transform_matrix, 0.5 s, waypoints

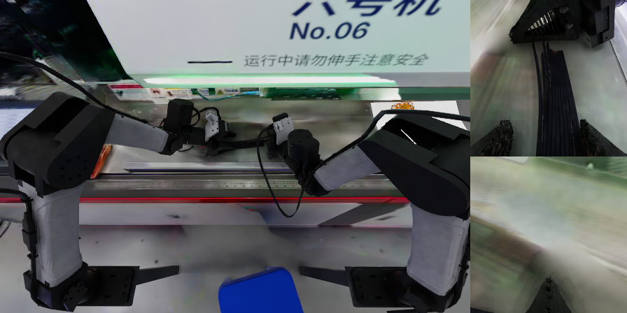R 436 -97 14, 87 36 -34, 41 -91 7, 0. L 396 25 13, 8 -93 -37, -100 -6 -5, 48. Camera 55 12 560, 46 1 -89, 0 -100 -1
right matrix: 0.287 0.407 0.867 0.436 0.197 -0.911 0.363 -0.097 0.937 0.067 -0.342 0.014; gripper: 0.000
left matrix: -0.026 -0.997 0.078 0.396 -0.368 -0.064 -0.928 0.025 0.930 -0.053 -0.365 0.013; gripper: 0.048

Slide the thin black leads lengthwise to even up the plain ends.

right matrix: 0.302 0.378 0.875 0.430 0.180 -0.924 0.337 -0.076 0.936 0.056 -0.347 0.010
left matrix: -0.003 -0.998 0.060 0.389 -0.378 -0.054 -0.924 0.028 0.926 -0.025 -0.377 0.011; gripper: 0.049
